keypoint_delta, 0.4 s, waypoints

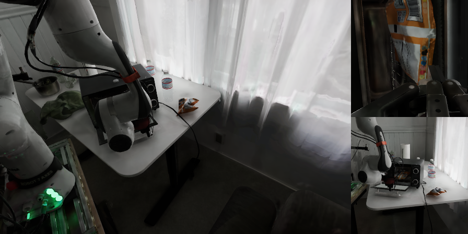R -280 536 705, -24 33 91, 10 94 -31, 0. Camera 647, -4 63 77, 100 6 0

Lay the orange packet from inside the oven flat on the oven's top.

R505508511495499499495499499
